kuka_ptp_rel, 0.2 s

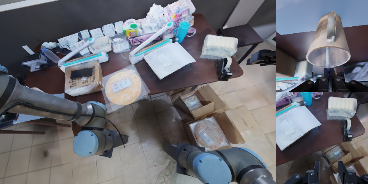R joints -72 -54 -110 -78 82 15, 374 -342 435, 50 0 -86, 1 -100 1, 38. L joints 9 -109 -108 -59 44 -84, 239 860 143, 71 6 -70, -9 100 0, 7. Camera 81 -6 749, 38 14 -92, 17 -98 -8

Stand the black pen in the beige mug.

R: GRIP(37.9)
L: PTP_REL {A1 0.00, A2 -0.28, A3 -0.29, A4 0.57, A5 0.00, A6 0.00}
L: GRIP(0.0)
